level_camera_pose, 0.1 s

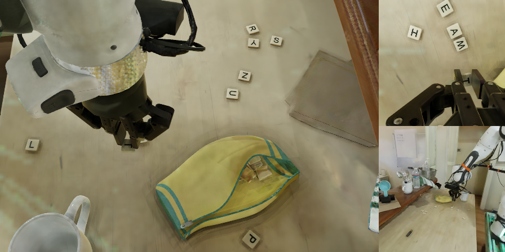R -92 497 248, -1 100 -1, 97 1 -24, 19. Camera 564, -1 88 47, 100 2 0
R477624312499600499597501476019

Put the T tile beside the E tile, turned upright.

R475627322500600497599500489000
